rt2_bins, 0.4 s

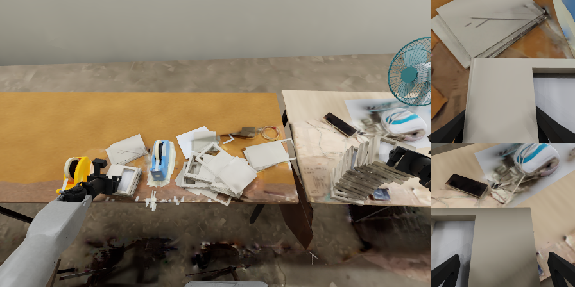R 510 -560 284, 70 -34 -63, -44 -90 -1, 85. L 540 499 59, 70 -11 -71, -16 -99 0, 59. Base. Head 0 56. Camera 159 61 887, 56 0 -83, 0 -100 0

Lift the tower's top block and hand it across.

0 132 126 124 129 132 128 11 128 129 124 128 129 128 201 128 128 128 128 128
